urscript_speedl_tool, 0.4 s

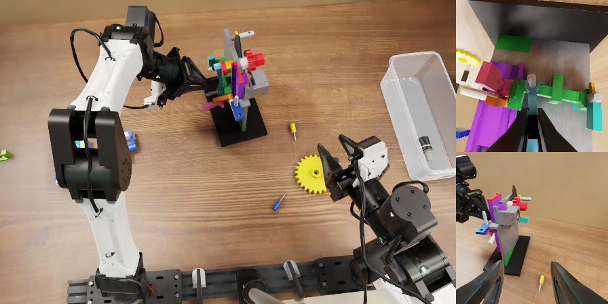R 193 650 272, -42 14 90, 90 0 43, 43. L -61 743 465, 72 69 10, -27 13 95, 9. Camera 891, -1 93 37, 100 1 0

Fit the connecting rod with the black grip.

speedl(in_tool([0.000, 0.000, 0.000, 0.00, 0.00, 0.00]), a=5) # right
rq_move(137) # right
speedl(in_tool([0.005, -0.003, 0.004, -0.09, 0.01, 0.09]), a=5) # left
rq_move(255) # left
